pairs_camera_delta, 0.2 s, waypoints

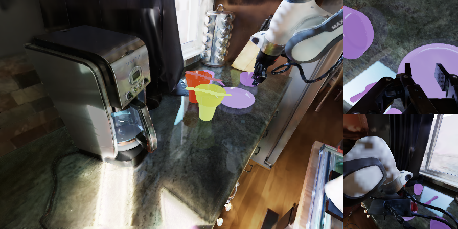R 390 -162 782, 4 53 85, -21 83 -51, 40. Camera 450, 1 -80 -61

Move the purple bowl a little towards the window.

position x=+13 y=-27 z=+39 rotation rx=-2.5 ry=+1.3 rz=-0.1 grip=+1
